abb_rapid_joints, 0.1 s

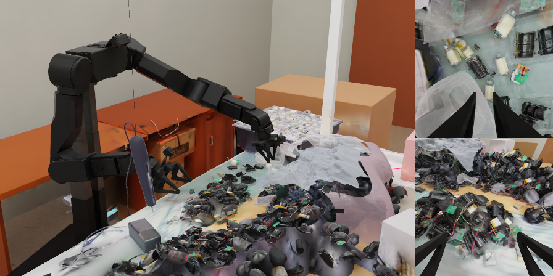R joints 5 6 -1 -106 -4 0 32, 440 -229 85, 94 -1 -35, 0 -100 3, 99. L joints 60 -15 -58 35 45 -11 -62, 651 206 43, 30 0 -96, -46 -88 -14, 24. Camera 1032 -1606 804, -32 88 -34, 94 34 0
T_ROB_R: MoveAbsJ [4.7,5.5,-0.6,-106.0,-4.0,-0.3,31.8], vmax, fine, tool0;
T_ROB_R: g_MoveTo 99.4;
T_ROB_L: MoveAbsJ [60.2,-15.5,-58.0,35.1,44.8,-10.9,-61.8], vmax, fine, tool0;
T_ROB_L: g_MoveTo 24.1;

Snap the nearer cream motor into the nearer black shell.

T_ROB_L: MoveAbsJ [60.0,-15.7,-58.2,35.4,44.7,-12.2,-61.6], vmax, fine, tool0;
T_ROB_L: g_MoveTo 25.1;
